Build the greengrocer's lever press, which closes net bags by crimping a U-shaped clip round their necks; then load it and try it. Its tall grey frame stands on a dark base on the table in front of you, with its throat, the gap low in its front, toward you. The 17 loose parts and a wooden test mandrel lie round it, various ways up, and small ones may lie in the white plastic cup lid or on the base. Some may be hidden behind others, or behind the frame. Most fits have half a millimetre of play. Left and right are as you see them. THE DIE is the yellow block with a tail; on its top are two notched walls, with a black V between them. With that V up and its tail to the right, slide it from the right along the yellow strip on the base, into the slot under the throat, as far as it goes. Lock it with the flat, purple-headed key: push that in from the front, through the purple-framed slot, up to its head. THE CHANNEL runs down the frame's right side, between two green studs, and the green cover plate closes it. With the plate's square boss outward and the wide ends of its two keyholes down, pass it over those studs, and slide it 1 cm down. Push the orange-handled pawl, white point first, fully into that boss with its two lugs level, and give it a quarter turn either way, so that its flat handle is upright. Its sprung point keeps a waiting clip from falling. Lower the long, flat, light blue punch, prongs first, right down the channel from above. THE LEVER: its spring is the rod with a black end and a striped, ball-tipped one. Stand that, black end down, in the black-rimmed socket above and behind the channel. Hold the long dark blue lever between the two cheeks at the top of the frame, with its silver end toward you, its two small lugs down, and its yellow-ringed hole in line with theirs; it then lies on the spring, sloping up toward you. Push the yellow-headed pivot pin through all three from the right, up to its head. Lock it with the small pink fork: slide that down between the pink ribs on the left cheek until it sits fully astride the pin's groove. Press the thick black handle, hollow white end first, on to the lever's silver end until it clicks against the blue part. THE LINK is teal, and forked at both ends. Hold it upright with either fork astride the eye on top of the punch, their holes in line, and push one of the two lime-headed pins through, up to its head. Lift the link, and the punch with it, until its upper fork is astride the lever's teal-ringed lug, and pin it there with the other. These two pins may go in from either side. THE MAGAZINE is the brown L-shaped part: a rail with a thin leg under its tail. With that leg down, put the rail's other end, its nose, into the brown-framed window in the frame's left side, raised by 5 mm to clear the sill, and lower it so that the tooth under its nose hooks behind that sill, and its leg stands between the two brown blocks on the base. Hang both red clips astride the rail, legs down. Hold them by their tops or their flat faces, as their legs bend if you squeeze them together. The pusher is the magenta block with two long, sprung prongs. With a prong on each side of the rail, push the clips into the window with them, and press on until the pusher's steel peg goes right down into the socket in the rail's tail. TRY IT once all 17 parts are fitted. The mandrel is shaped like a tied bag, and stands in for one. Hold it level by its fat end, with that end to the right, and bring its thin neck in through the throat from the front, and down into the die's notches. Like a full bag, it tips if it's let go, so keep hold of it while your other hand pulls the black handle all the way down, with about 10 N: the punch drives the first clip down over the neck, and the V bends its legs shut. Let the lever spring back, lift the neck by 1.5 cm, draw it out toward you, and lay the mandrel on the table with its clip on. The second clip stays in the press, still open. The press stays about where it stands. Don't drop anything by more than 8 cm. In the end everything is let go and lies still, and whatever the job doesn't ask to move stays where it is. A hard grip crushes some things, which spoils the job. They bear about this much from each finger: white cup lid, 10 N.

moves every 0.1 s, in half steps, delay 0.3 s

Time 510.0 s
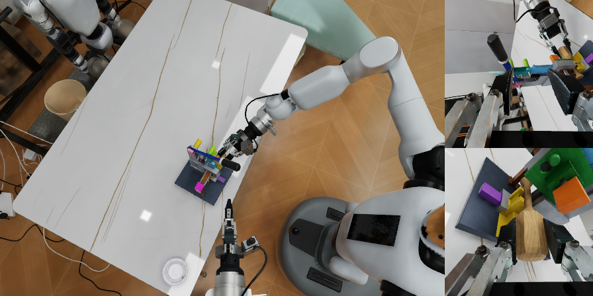C572 R494760320427536442438430536034e623678382 L507700280502528596519594472046e552685130

L500504538503498492500
L495508518
L501504506
hold
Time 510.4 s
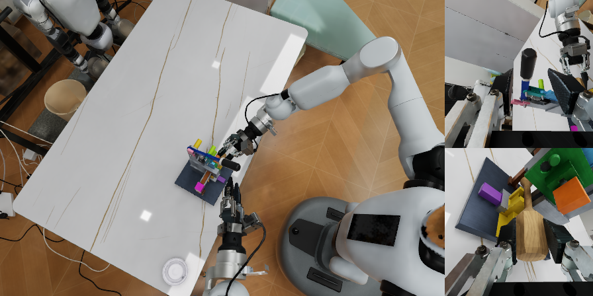C572 R494760320427536442438430536034e623678382 L508695292503522597540589479046e544684136

hold
L500504513499502503500
L500506527498504505500
L500508538
L498508543499502503500
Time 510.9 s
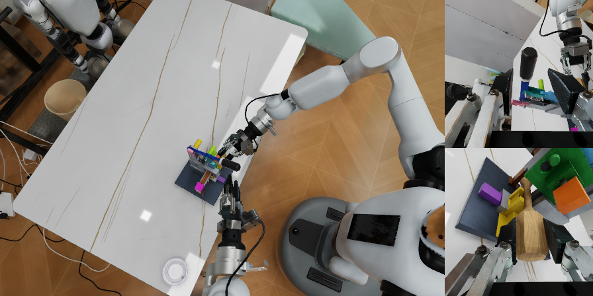C572 R494760320427536442438430536034e623678382 L508695293503522597539589478046e542683138

L499510536
L499508525
L497506517
L499506516
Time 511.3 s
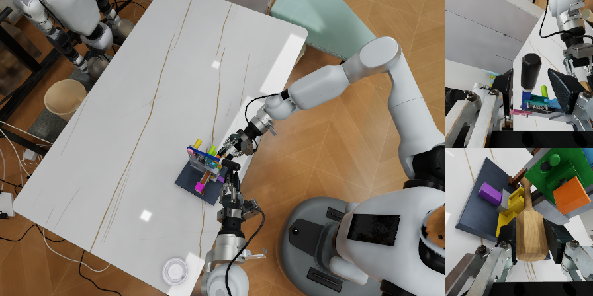C572 R494760320427536442438430536034e623678382 L508697301505523597537590477046e537682143

L498504510500500500460
L497504504500500500460
L496502502500500500467
L498502501498500501479
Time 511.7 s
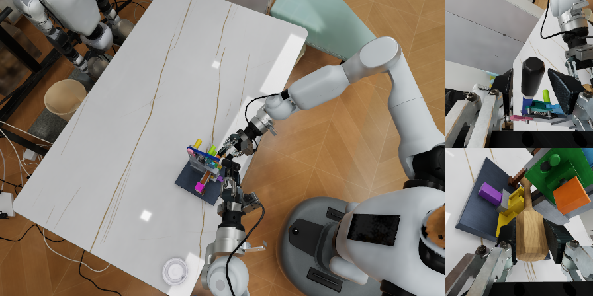C572 R494760320427536442438430536034e623678382 L508698304505523597537590477028e536682145

L498502501498500501479
L496502502500498500479
hold
hold
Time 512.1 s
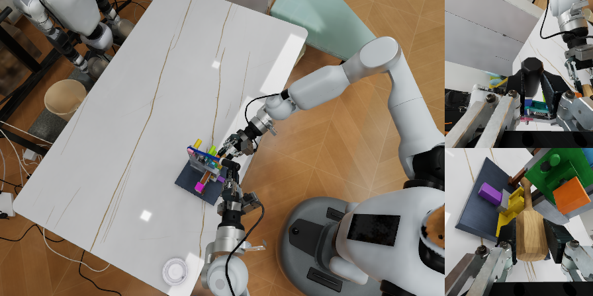C572 R494760320427536442438430536034e623678382 L508698304505523597537590477023e535682145

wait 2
L501510497503500505490
L505518496506500513490
L507528492510500515490
L509532491510500517490
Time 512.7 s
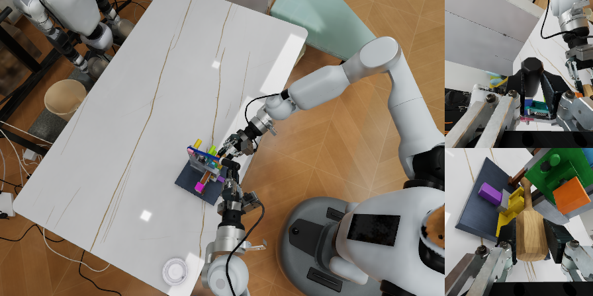C572 R494760320427536442438430536034e623678382 L509698304504522597535591478023e536683145

L509540491512498521490
L507542492513498523490
L504530494506500513490
L500526496504500509490
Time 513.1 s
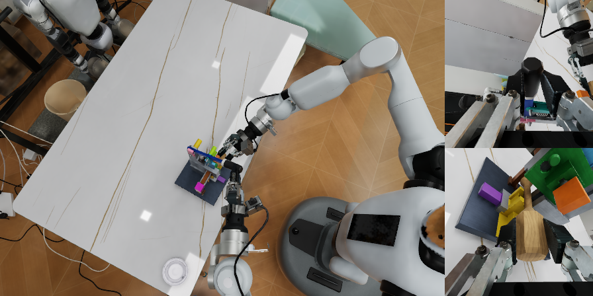C572 R494760320427536442438430536034e623678382 L511704303502513599519597487023e538686143

L499526494506498513490
L499528494506498513490
L497522495504498509490
L497518495504498505490
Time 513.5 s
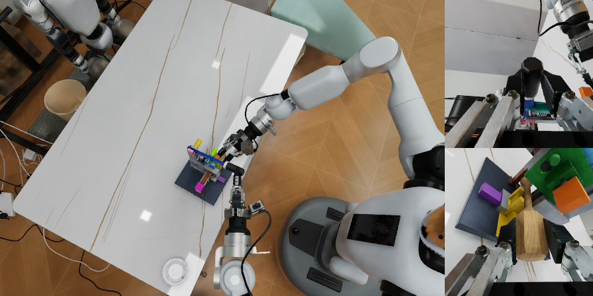C572 R494760320427536442438430536034e623678382 L512708303501508600511599492023e538688142

L496518495503498507490
L496520497503498507490
L496520497503500507490
L496518497503500507490
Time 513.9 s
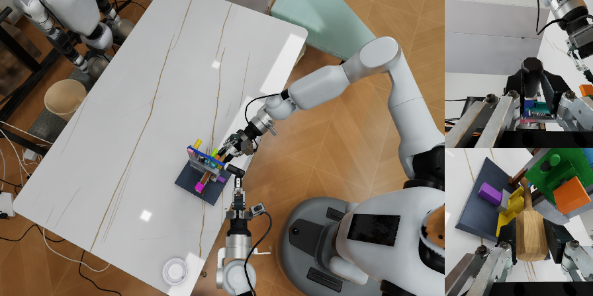C572 R494760320427536442438430536034e623678382 L513711302500504600503600496023e539690141

L495512498e502514499
L495508498e504512498
L495504498
L495504498
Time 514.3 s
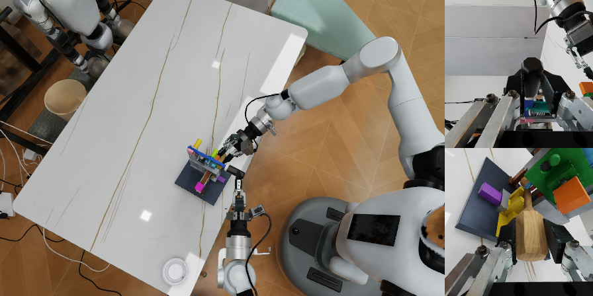C572 R494760320427536442438430536034e623678382 L513713302501502600499600498023e539692142

L495504498
L495504498
L495504498
L494504496
L494510496501498502490
L494514496503498505490
L494518496503498507490
L495514498
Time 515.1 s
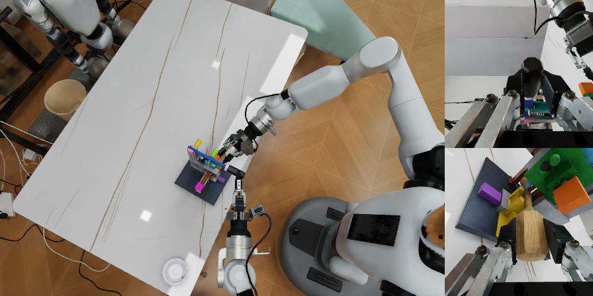C572 R494760320427536442438430536034e623678382 L513714302500501600498600499023e539693142

L495516498503498505490
L495516498505498506490
L493518499504498505490
L493518499503500507490
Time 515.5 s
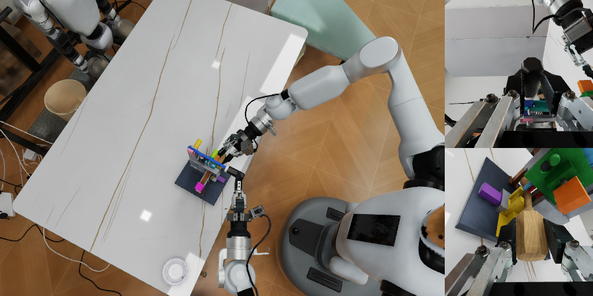C572 R494760320427536442438430536034e623678382 L513716302500498600493600502023e538694142

L493518499504500509490
L493516499503498507490
L493516499503498505490
L493516499503498507490
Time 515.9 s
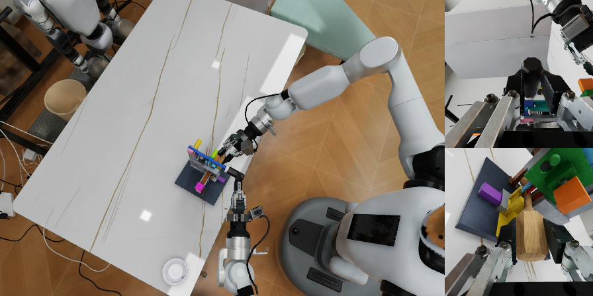C572 R494760320427536442438430536034e623678382 L513719302501494600487599506023e538696143

L491518500503498507490
L491516500503498507490
L491518500503498507490
L491516500505498506490
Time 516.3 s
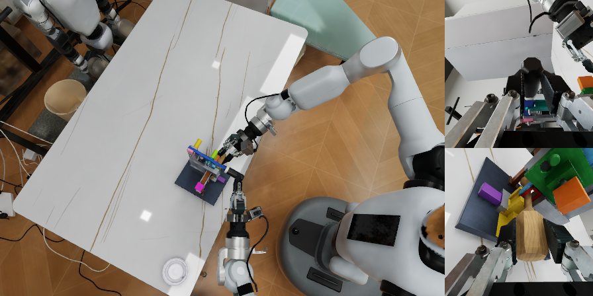C572 R494760320427536442438430536034e623678382 L512721302501492600482598508023e537698144

L490516498505498506490
L490516498503498507490
L491516500503500507490
L489516501503500507490
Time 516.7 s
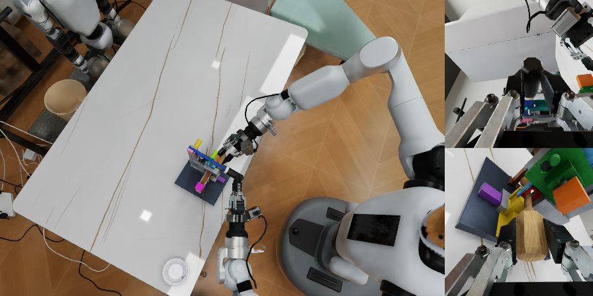C572 R494760320427536442438430536034e623678382 L512724302501487599476596512023e535700146

L489516501503498507490
L489514501503498507490
L489516501503498507490
L487516500503498507490e497520508
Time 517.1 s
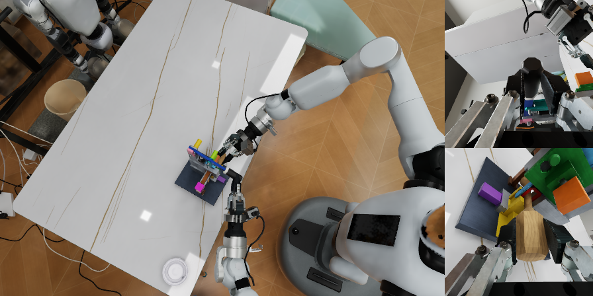C572 R494760320427536442438430536034e623678382 L512727302503484599470594516023e534702148

L487516500503498507490e499520507
L487516500503498507490
L487516500504498509490
L487516500503498507490
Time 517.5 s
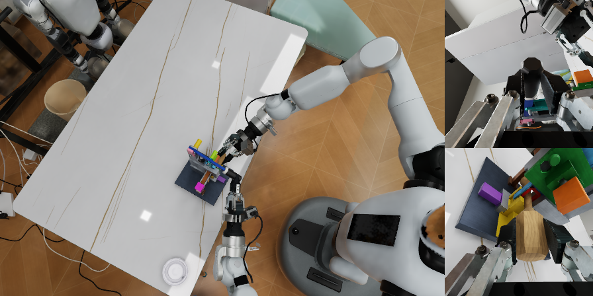C572 R494760320427536442438430536034e623678382 L511729303504482598466592518023e534704149

L487516502503498507490
L486516502503498507490
L485514501503498507490
L485514501503498507490
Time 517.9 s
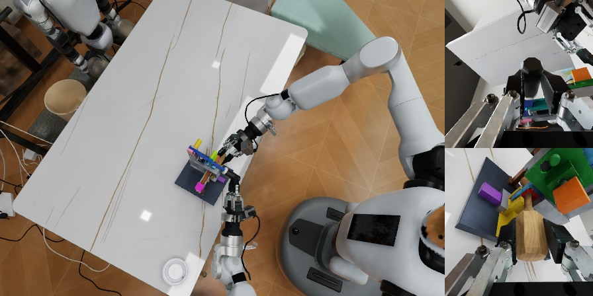C572 R494760320427536442438430536034e623678382 L510731303505479598460589522023e533707151

L483516502504498509490
L483514502503498507490
L483516502503496507490
L481520502502496508490
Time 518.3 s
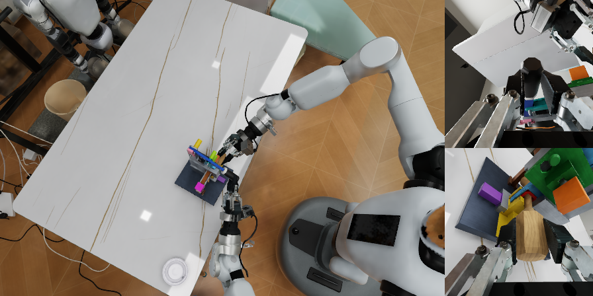C572 R494760320427536442438430536034e623678382 L509734304507475597456586525023e531709154

L479522503502496508490
L500500500500500500490
L500500500500500500490
hold
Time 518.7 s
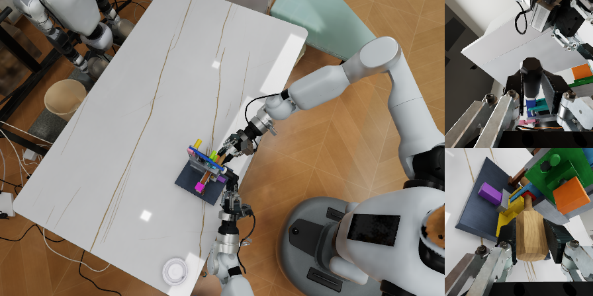C572 R494760320426536442438430536034e623678382 L509734304509471595451582530025e530711156

L497504499
hold
L493508499493498495490
L488512497489496490490
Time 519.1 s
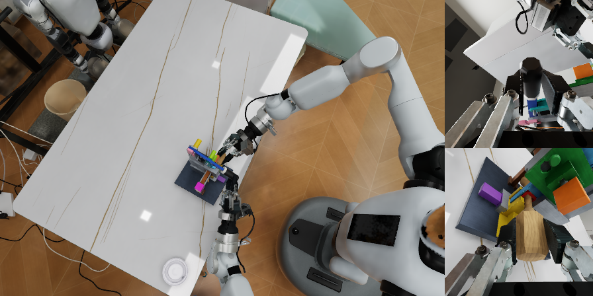C572 R494760320426536442438430536034e623678382 L509733304509470595451582530025e530711157

L497492493483496479490
L504472489480496472490
L508464489486498476490
L511460495491500482490
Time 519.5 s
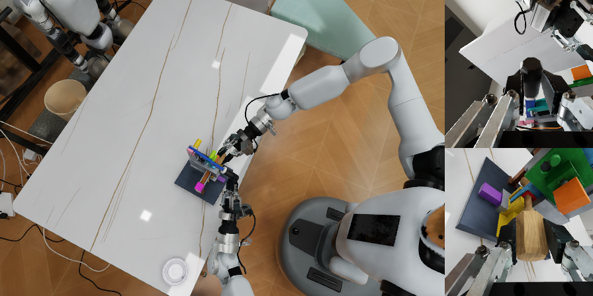C572 R494760320426536442438430536034e623678382 L509733304504479598460589521023e532708153

L506466495490500483490
L506464495492500484490
L505462496492500484490
L505464496490500483490
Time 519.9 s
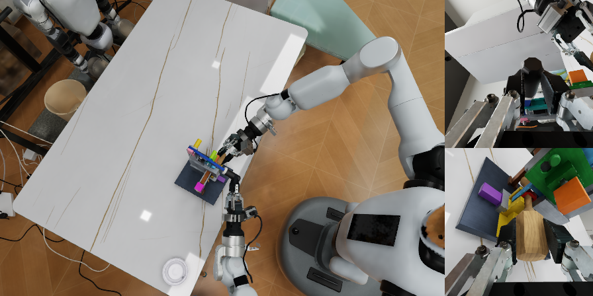C572 R494760320426536442438430536034e623678382 L511728303502486599472595514023e535703148

L503462496492500484490
L503464496492498484490
L501466497490498485490
L499462498490500485490
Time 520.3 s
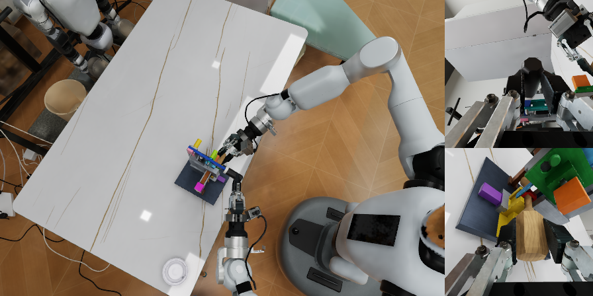C572 R494760320426536442438430536034e623678382 L512722302501493600485599507023e537699144

L497464499492500484490e508494489
L496464497492498484490e509496491
L495466498492498484490
L493466499490500485490
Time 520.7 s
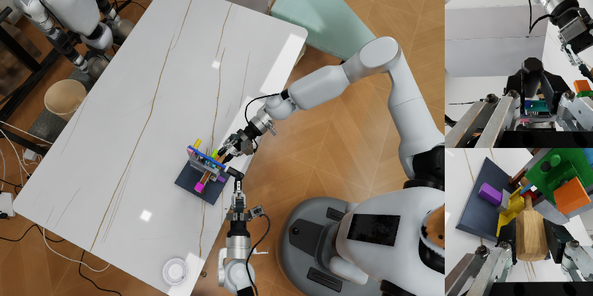C572 R494760320426536442438430536034e623678382 L513716302500502600499600498023e539695142

L493466499490500485490
L491466500490498485490
L487458502487498477490
L485448505484498472490
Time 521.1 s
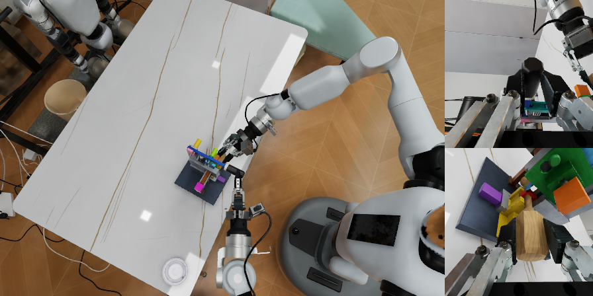C572 R494760320426536442438430536034e623678382 L512710302501509600512599491023e539693141

L482450509485500474490
L482460509487500477490
L485472505490498485490
L486480502493498490490
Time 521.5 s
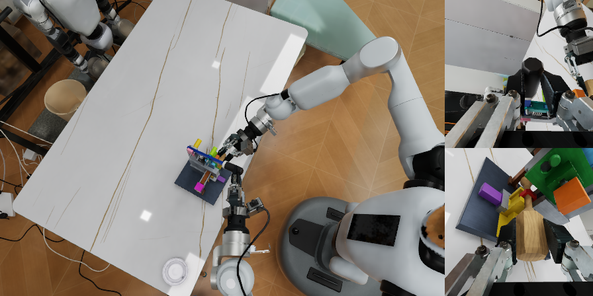C572 R494760320426536442438430536034e623678382 L510701303504520598531593480023e537689143

L492490502
L494496501e497508504
L496500500e500510500
hold
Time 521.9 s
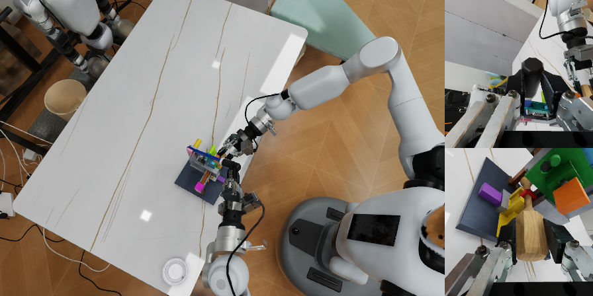C572 R494760320426536442438430536034e623678382 L509698304505524597537590476023e535687146

hold
hold
hold
hold
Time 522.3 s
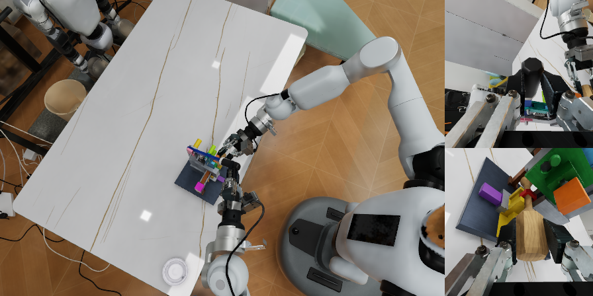C572 R494760320426536442438430536034e623678382 L508698304505523597537590476024e535688146

L496500500501500502520
L496500500501500502520
L497500499500500500516
L507496501500500500505
L505496502
L505494502
L502496499
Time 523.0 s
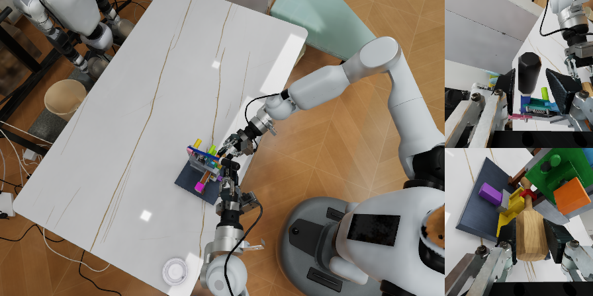C572 R494760320426536442438430536034e623678382 L507699304504524597537590476041e535688146

hold
hold
hold
hold
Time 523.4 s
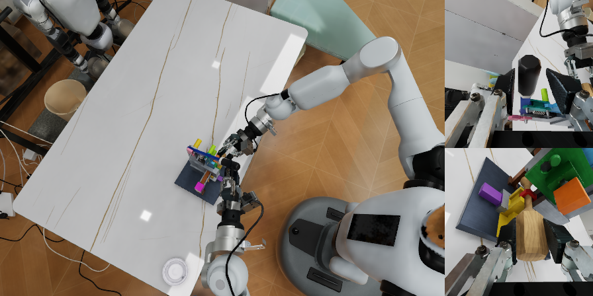C572 R494760320427536442438430536034e623678382 L508698304504524597537590476041e535688146

R498496501
R500492500
R498490501
R498486501
R498484501
R496484502
R495482503e512506503
R495482503e513506505
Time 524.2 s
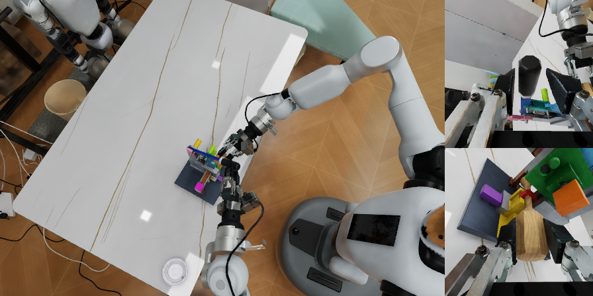C572 R495759320427537442437431535034e624678382 L508698304504524597537590476041e535688146

R498482501
R503486496
R503488496
R503488496
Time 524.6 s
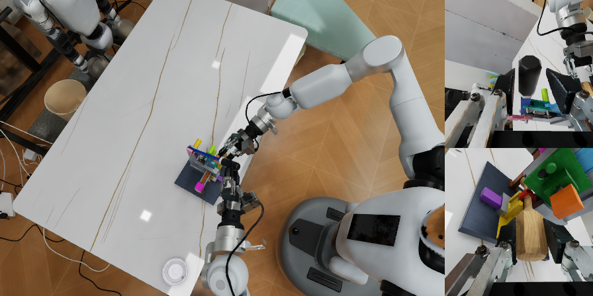C572 R496759319427537442437431535034e625678383 L508698304504524597537590476041e535688146

R504488498
R503488501
R502488499
R504488498
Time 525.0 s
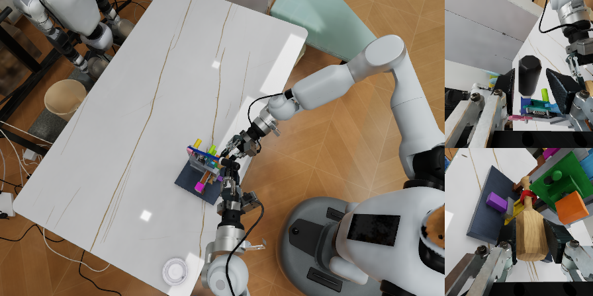C572 R498759318428537442436431535034e627678383 L508698304504524597537590476041e535688146

R502486499
R502486499
R504488498e517506503
R504488498e515508504
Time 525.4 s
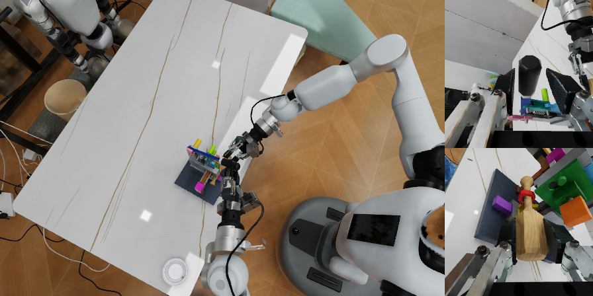C572 R500759316428537442436431535034e629679384 L508698304504524597537590476041e535688146

R503488496
R505488496
R503488496
R502488499
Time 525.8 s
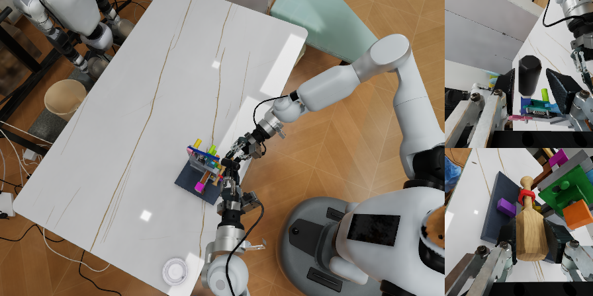C572 R502758315428537442437431535034e631679384 L508698304504524597537590476041e535688146

R504488498
R502488499
R504488498
R504488498
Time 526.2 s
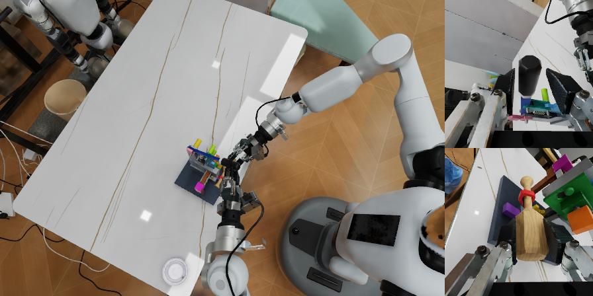C572 R504759314428537442437431535034e633679384 L508698304504524597537590476041e535688146

R502490499
R502488499
R504488498
R502488499
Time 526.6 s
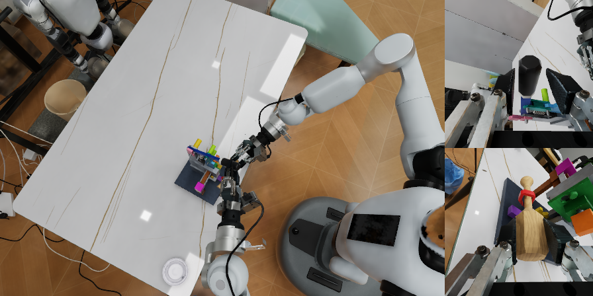C572 R506759313428537442436431535034e634679385 L508698304504524597537590476041e535688146

R498488501
R494488505
R492488506
R492488506
